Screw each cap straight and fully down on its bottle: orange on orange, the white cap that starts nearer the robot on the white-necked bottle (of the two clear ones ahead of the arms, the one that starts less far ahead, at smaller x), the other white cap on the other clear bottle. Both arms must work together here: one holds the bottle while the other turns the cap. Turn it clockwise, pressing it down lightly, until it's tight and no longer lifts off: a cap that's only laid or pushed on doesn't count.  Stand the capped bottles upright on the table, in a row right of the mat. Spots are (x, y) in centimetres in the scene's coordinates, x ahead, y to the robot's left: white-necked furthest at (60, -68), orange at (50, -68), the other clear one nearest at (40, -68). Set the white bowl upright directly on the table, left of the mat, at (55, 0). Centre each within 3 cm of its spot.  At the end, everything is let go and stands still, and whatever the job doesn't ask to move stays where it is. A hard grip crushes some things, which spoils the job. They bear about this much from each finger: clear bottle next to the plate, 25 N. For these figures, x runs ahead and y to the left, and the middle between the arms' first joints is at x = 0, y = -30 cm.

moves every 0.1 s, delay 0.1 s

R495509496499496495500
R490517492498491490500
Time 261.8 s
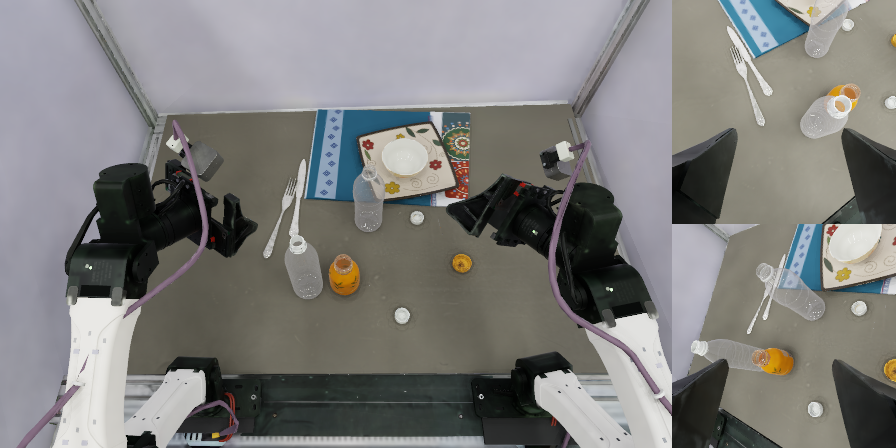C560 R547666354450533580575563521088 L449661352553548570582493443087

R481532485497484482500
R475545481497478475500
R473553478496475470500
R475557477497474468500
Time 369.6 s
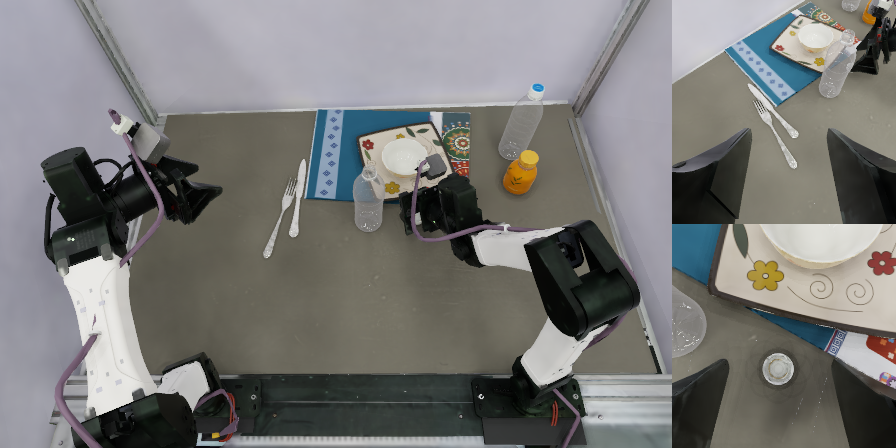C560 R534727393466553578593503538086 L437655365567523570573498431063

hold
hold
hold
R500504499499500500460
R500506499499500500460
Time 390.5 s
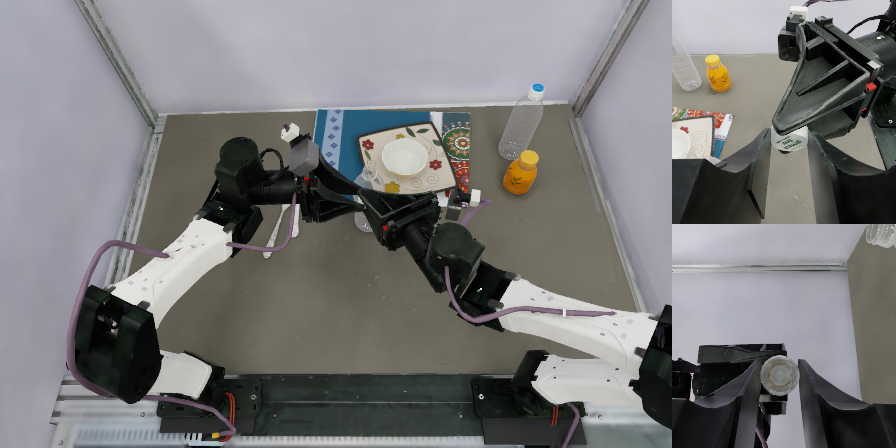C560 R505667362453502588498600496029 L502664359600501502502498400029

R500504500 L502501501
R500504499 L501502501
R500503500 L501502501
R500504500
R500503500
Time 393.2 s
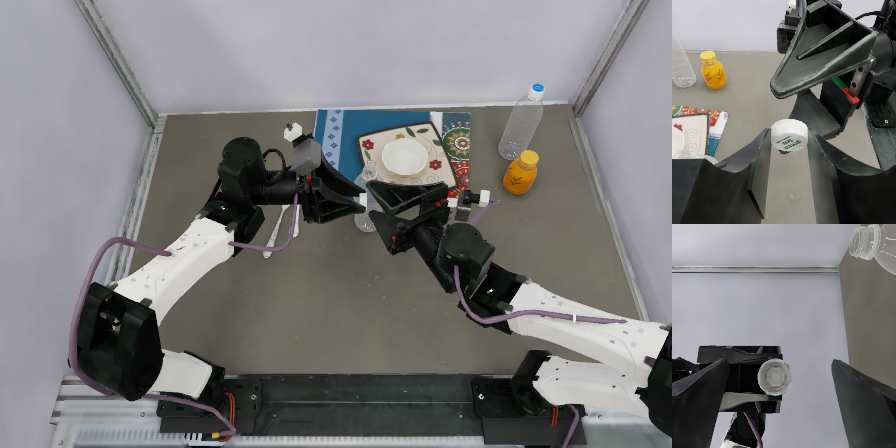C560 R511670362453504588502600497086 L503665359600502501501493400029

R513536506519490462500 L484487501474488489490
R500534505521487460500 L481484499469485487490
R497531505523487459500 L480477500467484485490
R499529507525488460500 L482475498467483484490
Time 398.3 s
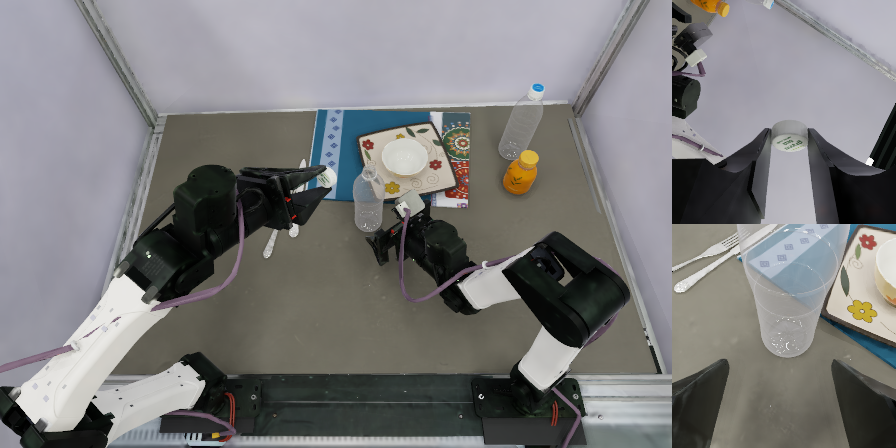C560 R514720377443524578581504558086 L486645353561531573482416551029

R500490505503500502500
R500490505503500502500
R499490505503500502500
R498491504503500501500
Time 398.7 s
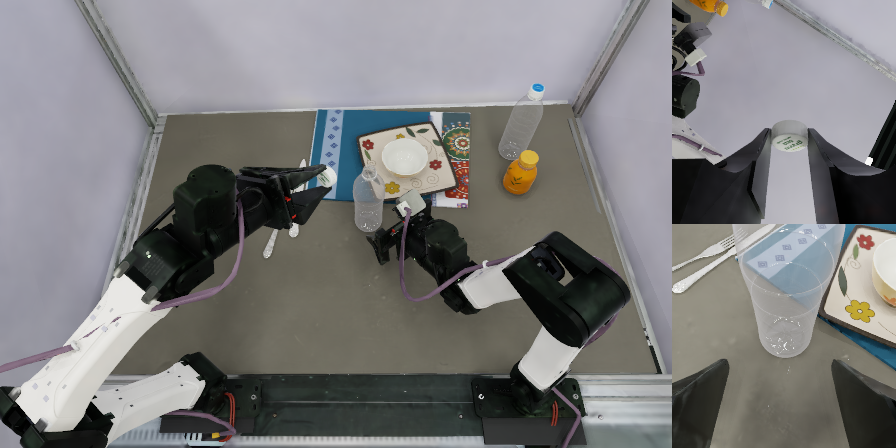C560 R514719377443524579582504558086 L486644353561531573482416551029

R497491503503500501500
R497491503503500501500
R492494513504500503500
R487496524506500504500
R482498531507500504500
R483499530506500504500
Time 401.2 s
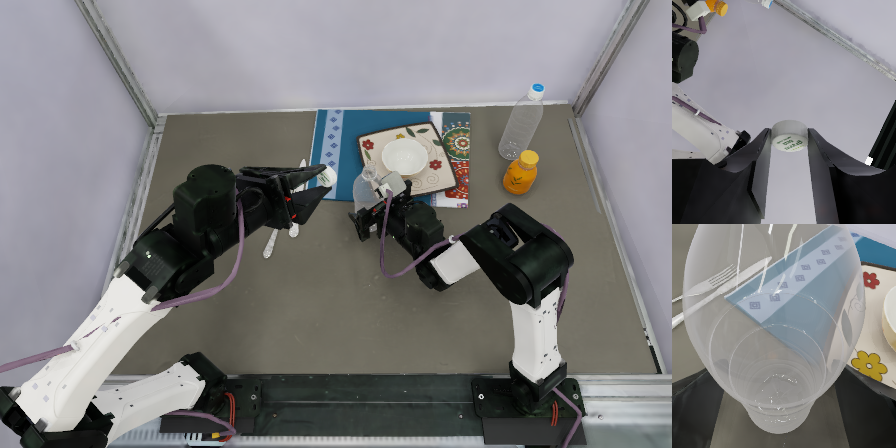C560 R504721393442515580581504558086 L486644353561531573482416551029

hold
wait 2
R500500501500500501494
R500500500500500501494
R500500500500500500488
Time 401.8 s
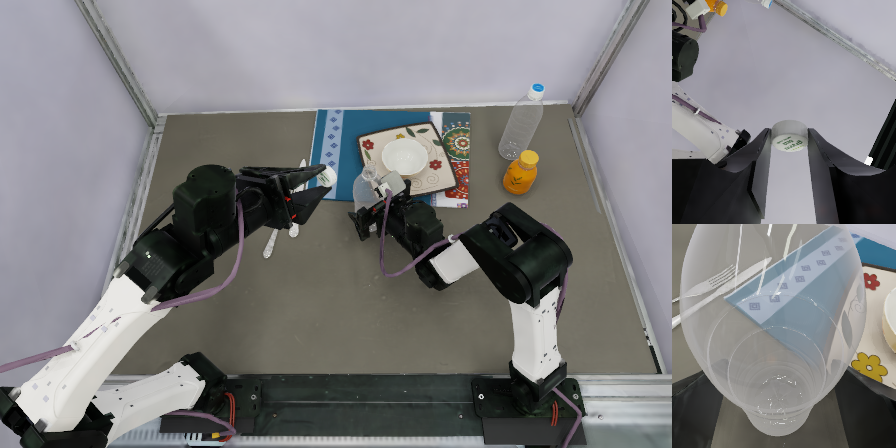C560 R504722393442515580581503558083 L486644353561531573482416551029

R500499500500500501488
R500498500500500501488
R500498500500500501488
R500498500500500501488
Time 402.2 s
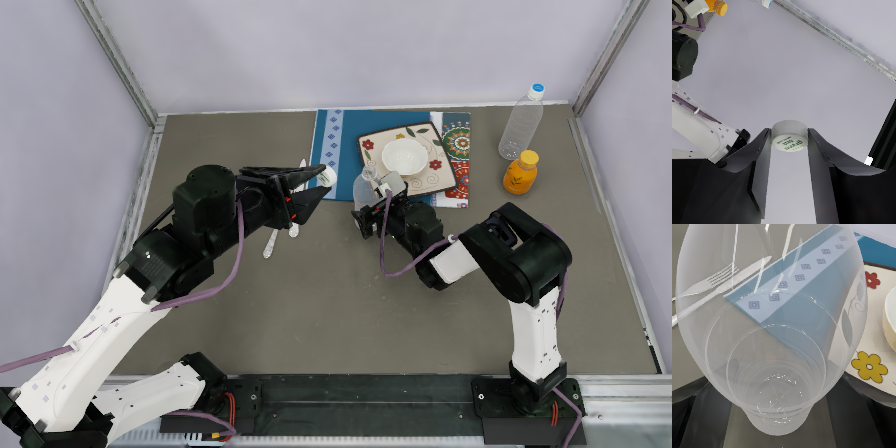C560 R504722393442515580581503558068 L486644353561531573482416550029

R500498500500500501488
R500498500500501501488
R500499500500501501488
R500498500500501501494
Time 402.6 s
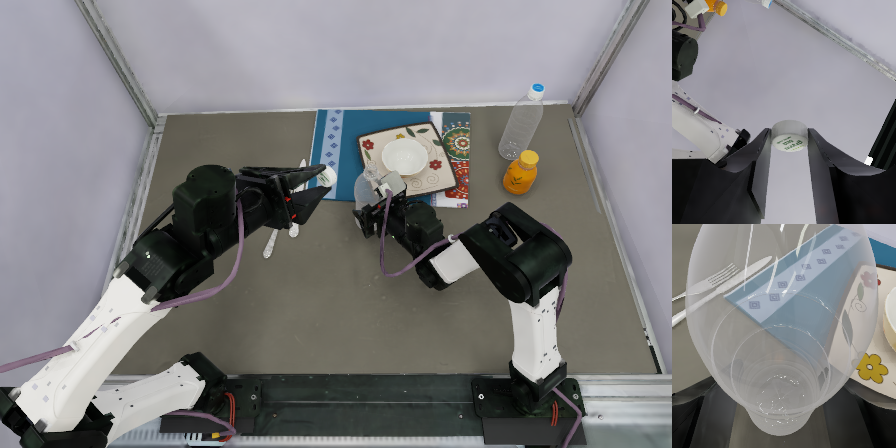C560 R504722393442515580581504559062 L486644353561531573482416550029

R500499500500501501494
R500498500500501501494
R500498500500501501504
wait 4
R500487500501500500500
R500476500502500500500
R506454501509502495500
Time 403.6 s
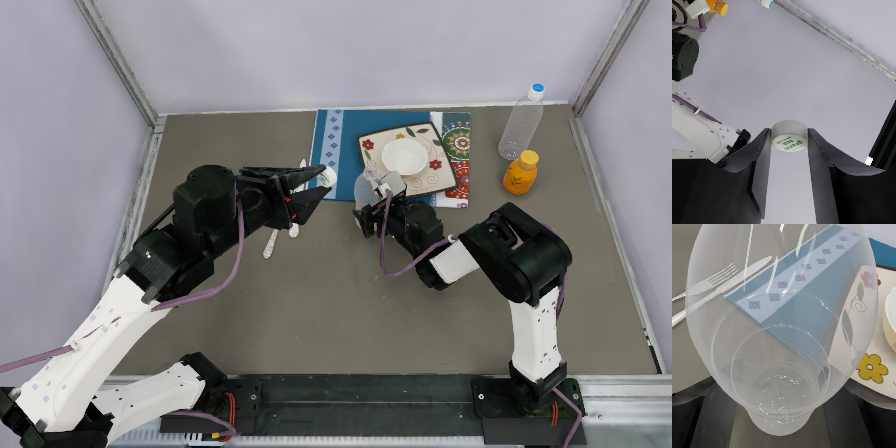C560 R504722393442516580581504559062 L486644353561531573482416551029

R511433502517504491500
R518423504526507485500
R525428505531510481500
R527440504533511476500
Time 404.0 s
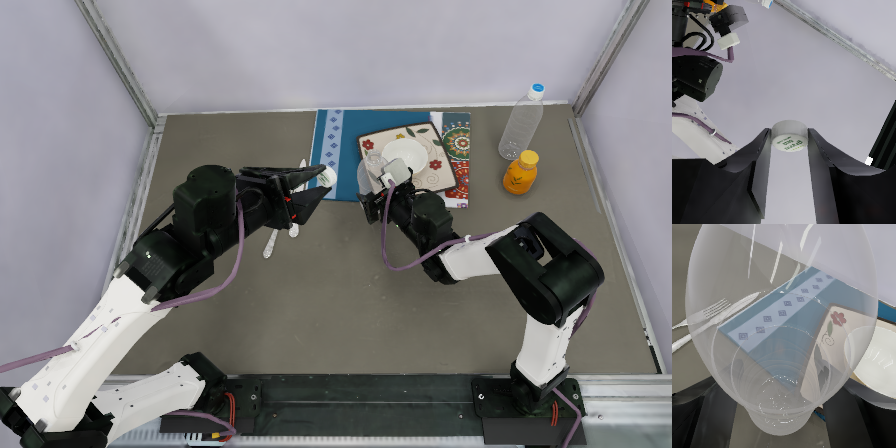C560 R508700395446502584583486553062 L486644353561531573482416551029

R527448502533512474500
R527445500535512474500
R528439499537512475500
R530436498538512475500
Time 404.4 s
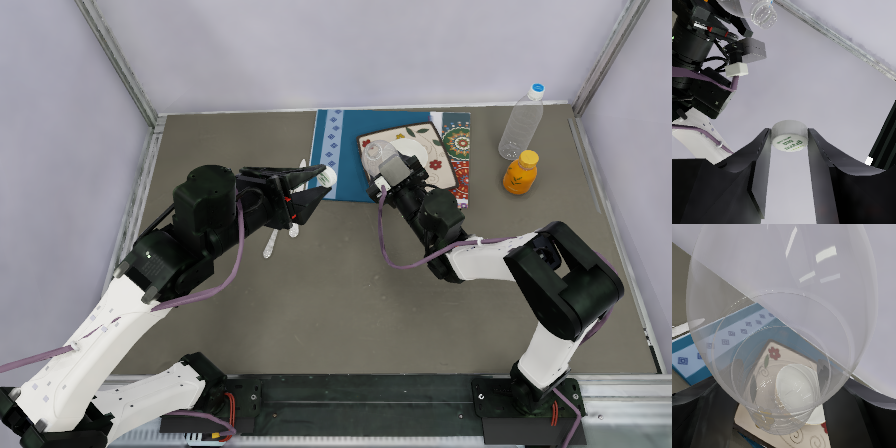C560 R513687397452488587582457539062 L486644353561531573482416551029

R531435498538512475500
R530434496538512475500
R528432494539511475500
R510436481533508479500
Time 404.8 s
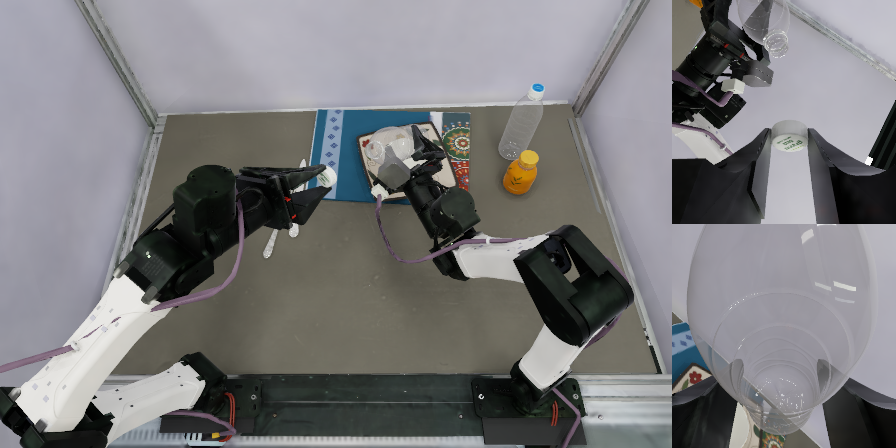C560 R521671398457469585572432512062 L486644353561531573482416551029

R494440469528506483500
R482450463519503490500
R477460462513501494500
R483475472507502497500
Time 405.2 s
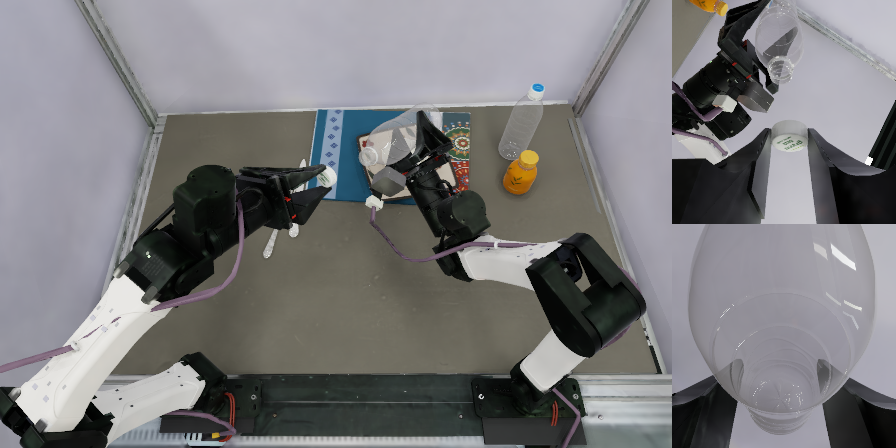C560 R520657391455456577561421491062 L486644353561531573482416551029

R492486483503504498500
R497494491501504498500
R499495493500503499500
R500495494
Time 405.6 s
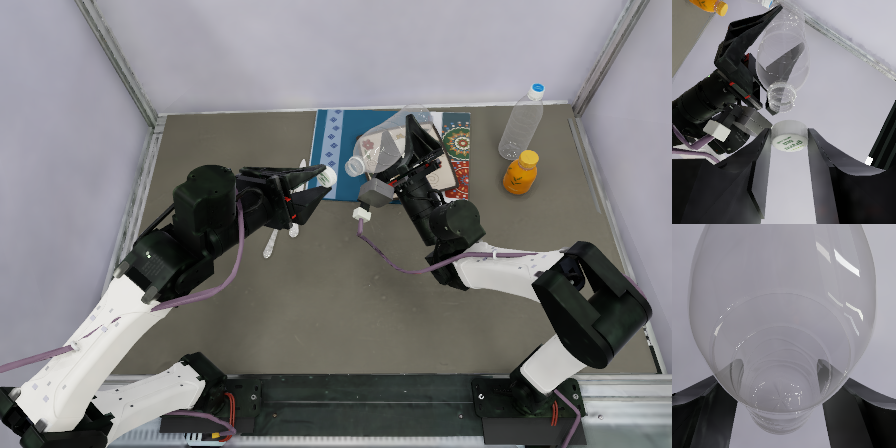C560 R515653386454453576559421486062 L486644353561531573482416551029

R500495495
R500496496
R500497497
R500497496
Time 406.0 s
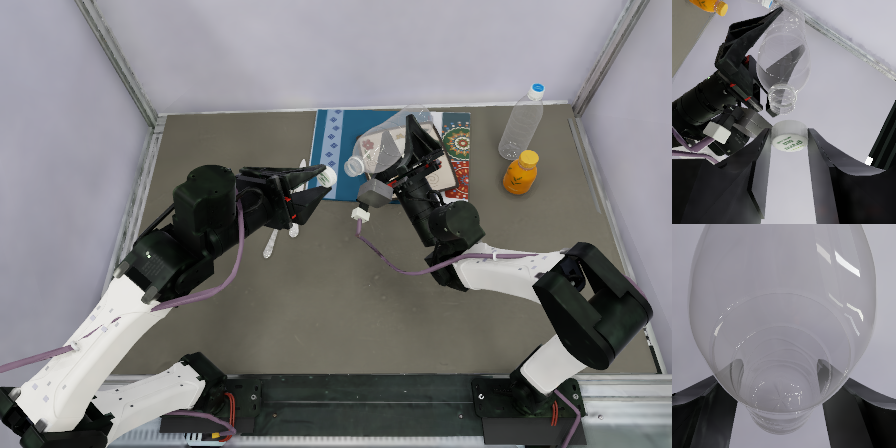C560 R516653385455453576559421486062 L486644353561531573482416551029

R499497496
R499497496
R499497496
R499497496
R500497497
R500497497
R500499498
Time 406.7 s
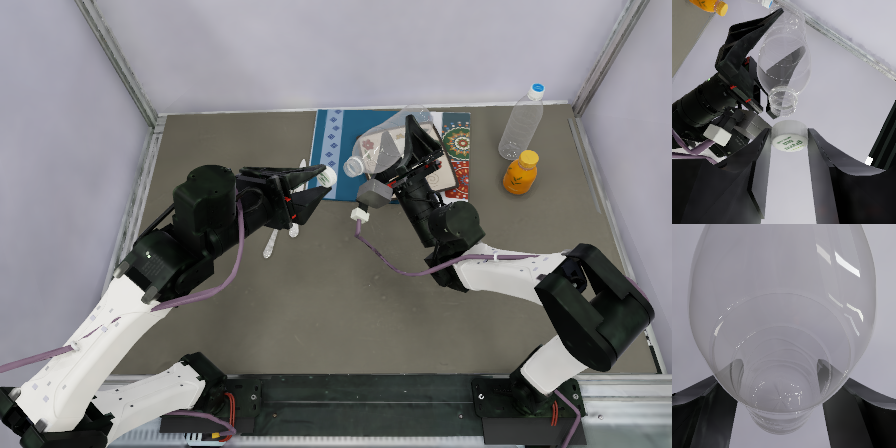C560 R516652385455452576560421486062 L486644353561531573482416551029

hold
hold
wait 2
L502500501
L505500502500501499490
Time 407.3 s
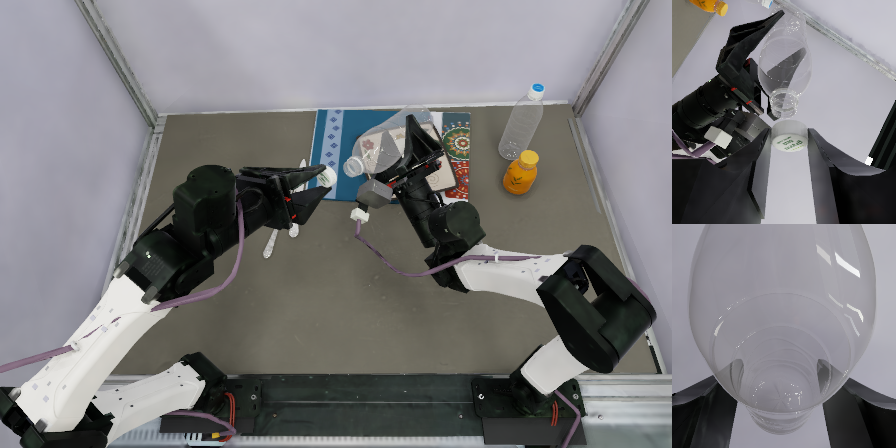C560 R515652385455453576559421486062 L486644353561531573482416551029

L507501503
L510501504
L511503504
L513504504
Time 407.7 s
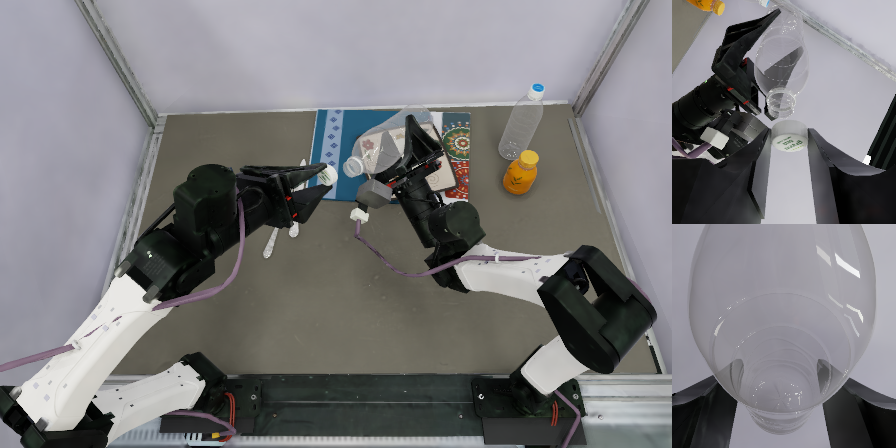C560 R515652385455453576559420486062 L486644354561530573481416550029

L513503504
L511502504
L511502504500501499490
L511501504
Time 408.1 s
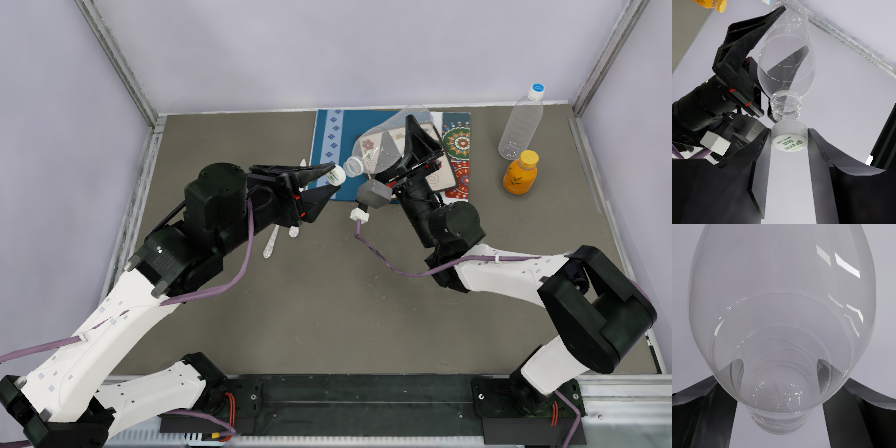C560 R515652384455453576559421486062 L489645355562530572482416551029

L510501504
L511502505
L511503506
L510503505
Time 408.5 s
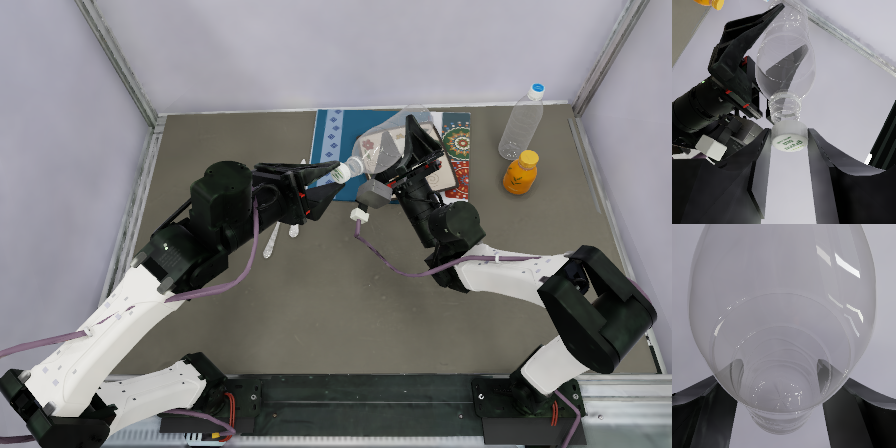C560 R515652384455453576559421486062 L491645356563529572481416551029

L510503506
L509502506
L508502506
L509502507
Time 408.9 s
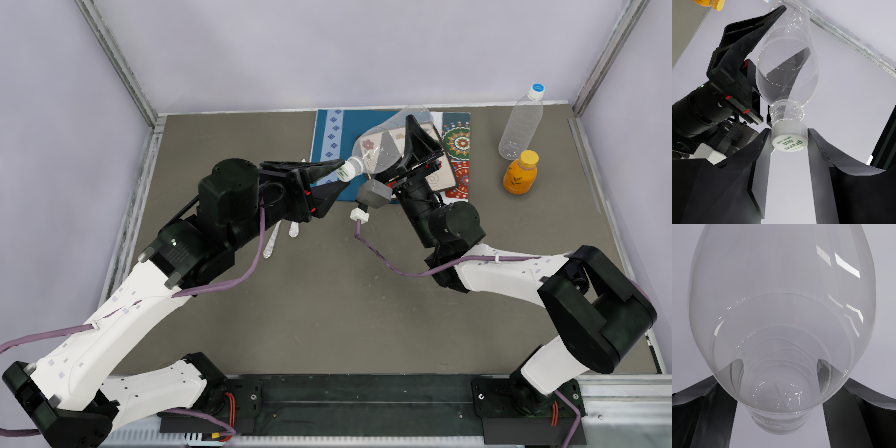C560 R515652384455453576559421486062 L493646357563530572482416551029

L509502507
L508502506
L509501507
L509500507
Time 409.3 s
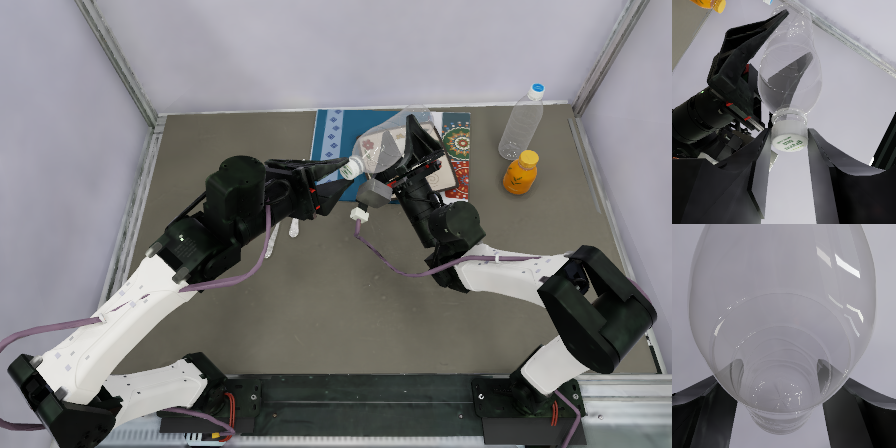C560 R516652385456453577559421485062 L494647359563530572482416551029

L508501507
L509502508
R497500499 L500500500
R497500499 L500500500
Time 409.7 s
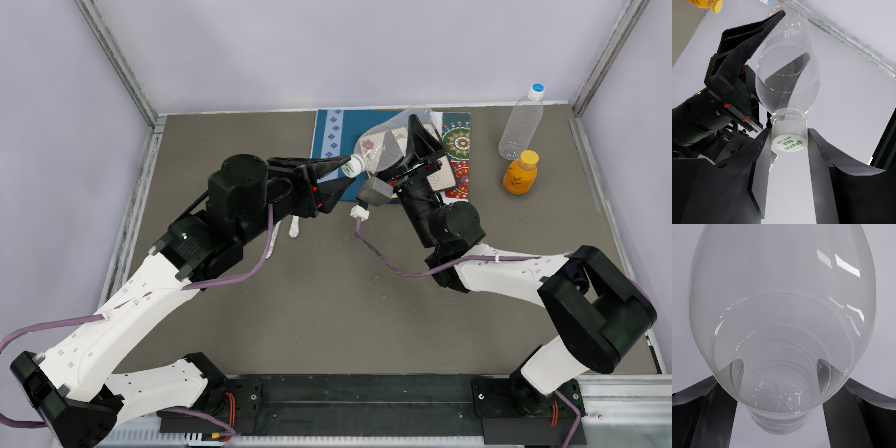C560 R517652385458453578559421485062 L495647360563529572481416550029

R496500498
R496500498
R496500498 L500500500504503507490
R496500498 L500499501508506514490
R496500498 L501498501512508519490
R497500499 L502498502515510523490
R497500499 L503498502517510524490
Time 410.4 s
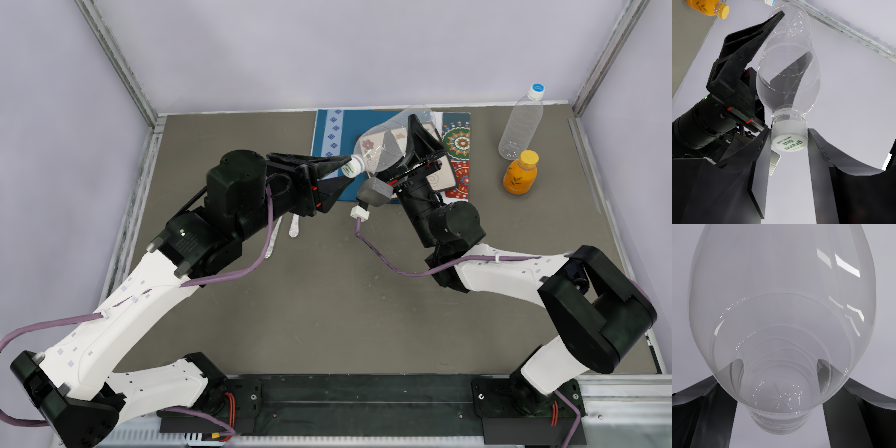C560 R516652385457453577559421485062 L495647360563531571491412546029

R497500499 L503497502518510524490
R498500499 L503497502519510524490
L503497503519511523490
L503496503520511523490
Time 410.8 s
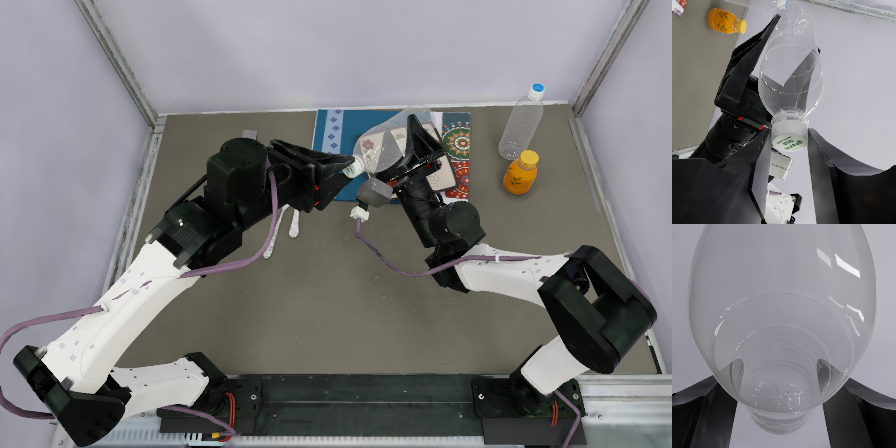C560 R516652385457453577559421485062 L495646360562533571517406529029

L504496503520511523490
L504496502520511524490
L504496502520511524490
L504497503521510524490
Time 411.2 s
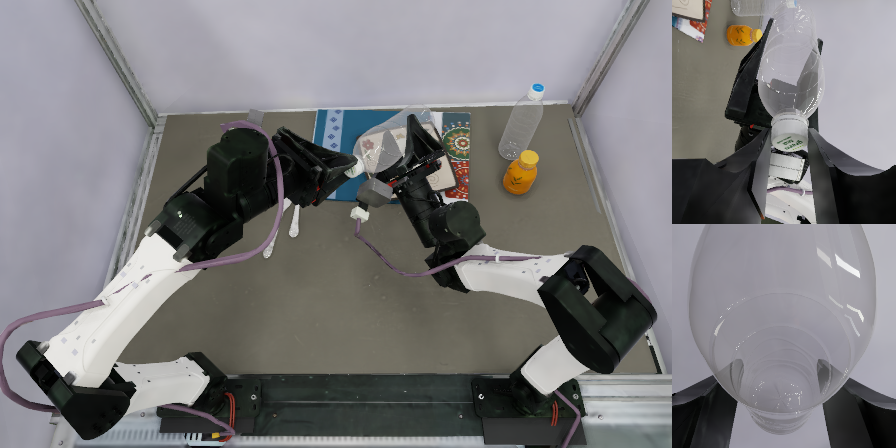C560 R516652385456453577559421485062 L495645361562534570538408511029

L504496503521510523490
L504496503521510523490
L505497503521510524490
L505497503521509524490
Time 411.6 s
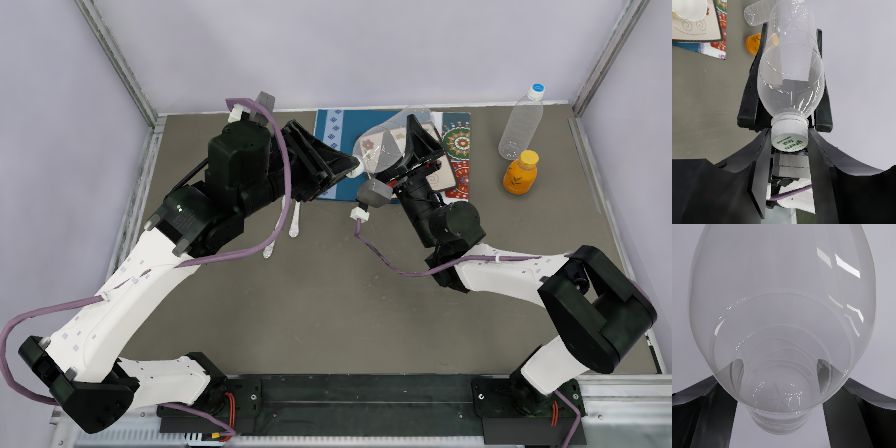C560 R516652385456453577559420485062 L495644361563534570553416493029

L505497504521509524490
L505497503521510524490
L506498503521510524490
L506498503521510524490
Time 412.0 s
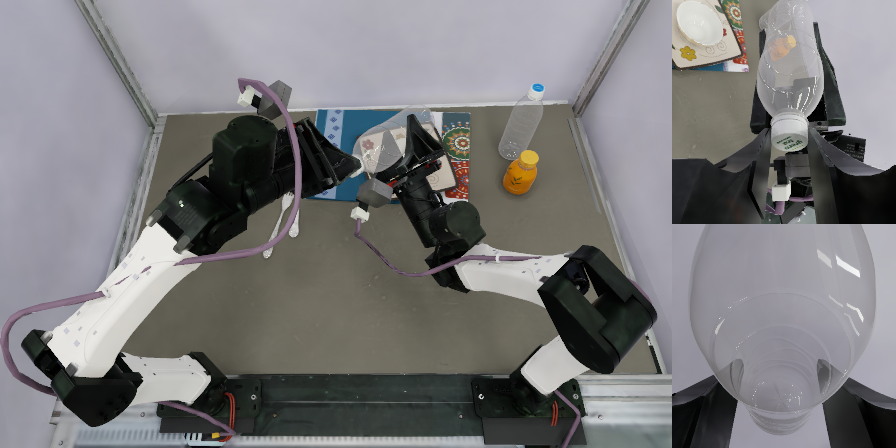C560 R516652385456453577559421485062 L496643361562534571568431474029

L506499503521510524490
L506499502521510524490
L507499502521510524490
L507500502521510525490
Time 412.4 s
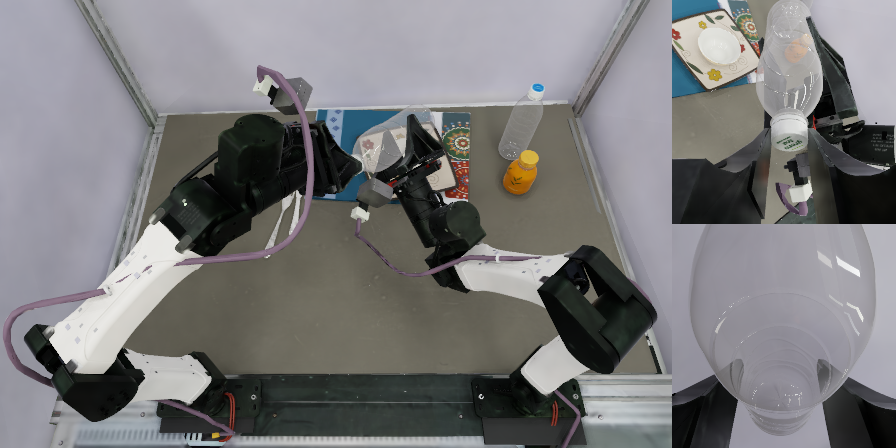C560 R516652385456453577559421485062 L497642361561534572577455455029

L507500503521510525490
L507501503520510525490
L507501503520511525490
L507501502520511525490
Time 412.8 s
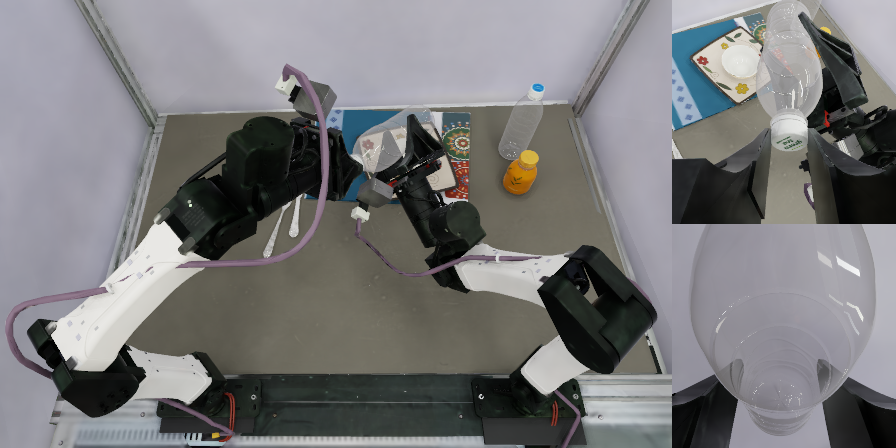C560 R516652385456453577559421486062 L497641361560533572580480443029

L507502502521511525490
L507502501521511526490
R498503501 L500500500500500500490
R498504501 L500500500500500500490
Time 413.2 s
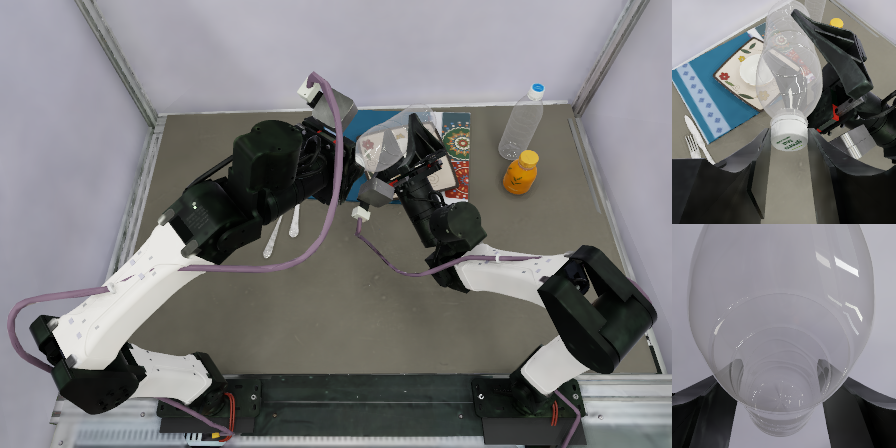C560 R516651384457452576560422484062 L498641360561533572577497437030

R498504501 L500500501498499497490
R499503501
R499503501
R499502501 L501499499503502502490
R499502501 L501498498506503506490
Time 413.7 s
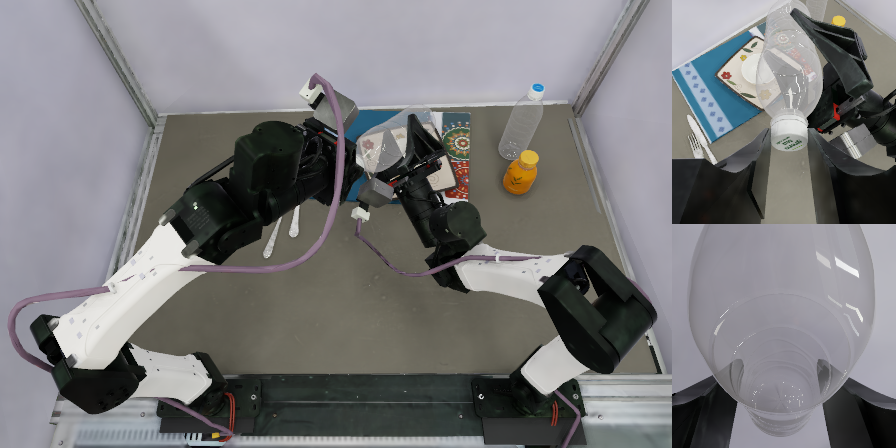C560 R516651385456452576560421485062 L498641360560533573578497437030

L500497497511505511490
L500497496515507516490
L498496493515508517490
R499503501 L496496492514508516490
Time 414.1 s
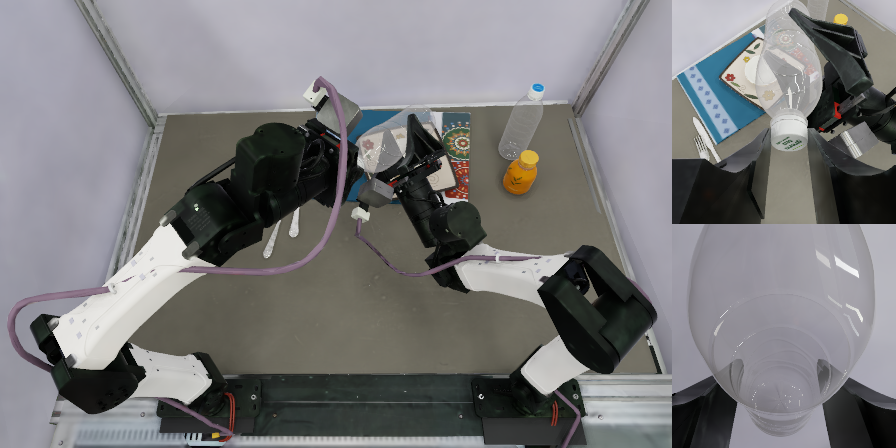C560 R516651384456452576560421485062 L498641359560533573577503436030

R500503501 L494496492511507513490
R500503502 L492495491508506510490
R501503502 L491495489506505507490
R501504503 L491495489505504506490
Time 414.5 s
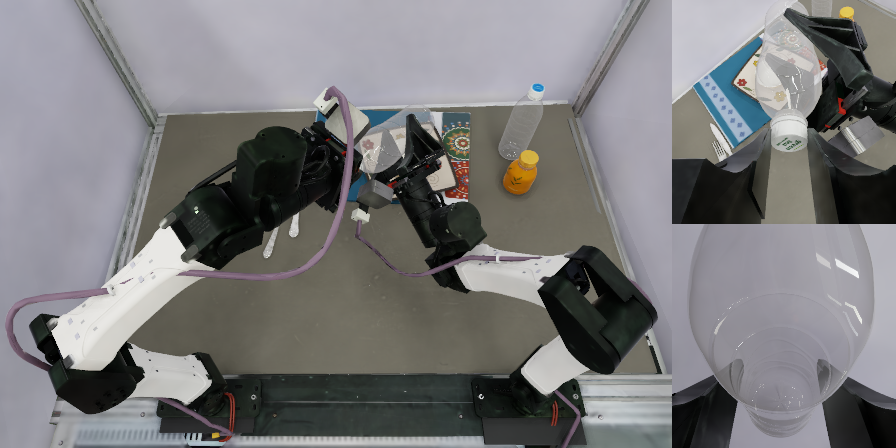C560 R515651384454452575559421485062 L498640359560533573573513433029

R503504504498503500500 L490495488504504505490
R505505505497503500500 L490494487504504505490
R506505506497504500500 L490494487504504505490
R507506507497504500500 L490494486504505505490
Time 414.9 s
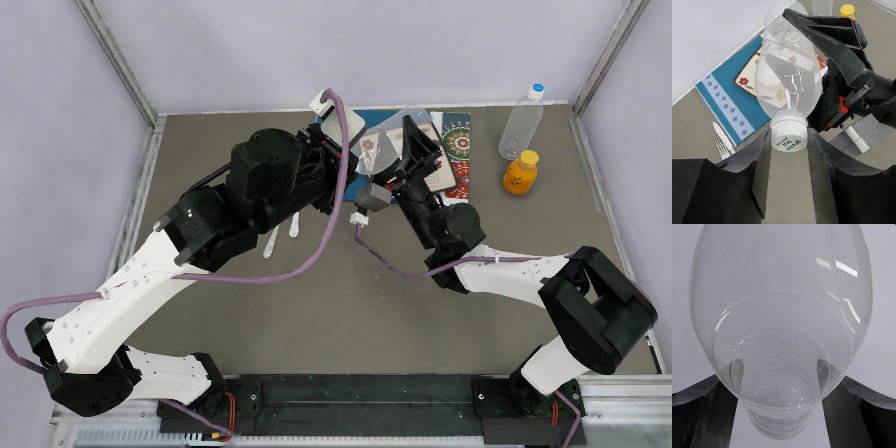C560 R514650383453451573559421486062 L497640358560533573573514433029

R508507508496505501500 L490494486504505505490
R510508509496506501500 L491495487503504505490
R511509510496506501500 L493496488503504505490
R512508511496507501500 L494496489503504504490
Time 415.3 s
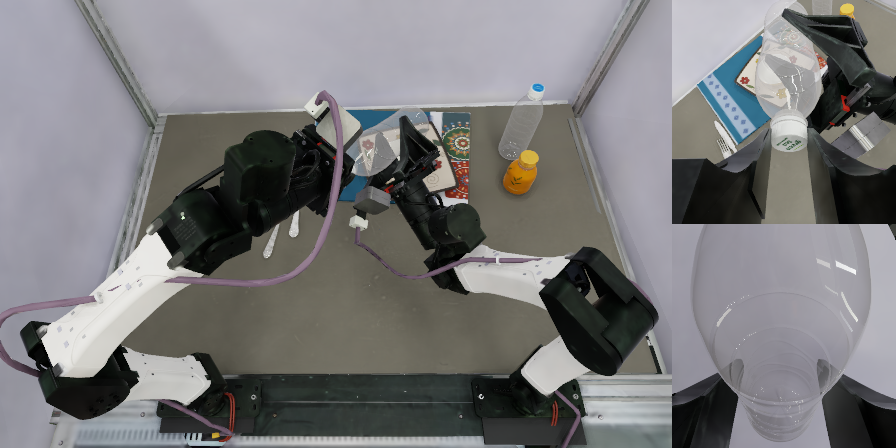C560 R512649382450451571559420486062 L495639356560533573573514433029

R512509511495507501500 L494496489503504504490
R512509511495507501500 L494496490503504504490
R513509512495507501500 L495496490503504504490
R513509512495507501500 L495496490503504504490
R513509512495507501500 L495496490503504504490
R512509511495507501500 L495496490503504504490
R512509511495507501500 L495496490503504504490
R511509510495507501500 L500500500500500500490
R511509511495507501500 L500500500
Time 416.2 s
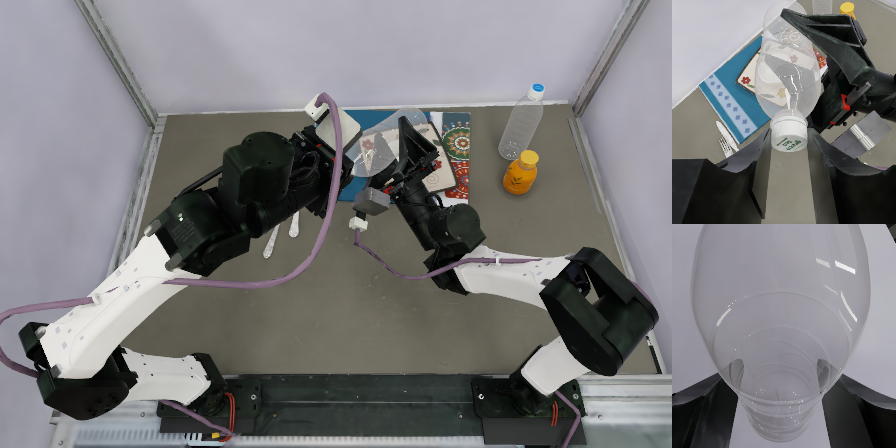C560 R512649381450450571559421486062 L495639356561532573572516433029

R512510512495507501500
R512510512495507501500
R512510512495507501500 L501501501499500499517
R512510512495507501500 L501501501499500499517
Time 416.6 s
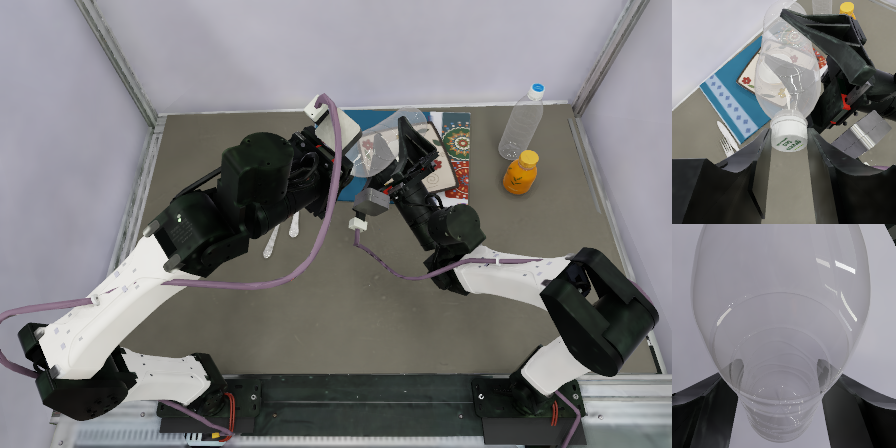C560 R512649381450450571559420486062 L495639356561533573572516433030

R512510512495507501500 L501500501499500499515
R512505509497506502500 L502501502
R508501505499504503500 L503503503
R505499502500502503500 L503503503
